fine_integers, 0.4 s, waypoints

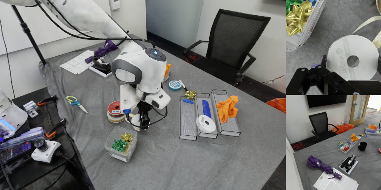R 483 -356 60, -16 11 -98, 50 87 2, 82. Camera 255 -730 624, 41 62 -67, 81 -58 -4
48252,-35630,5971,-7613,-28620,-945,8192

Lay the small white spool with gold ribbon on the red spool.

45528,-24533,10123,-4249,-29041,-515,4176
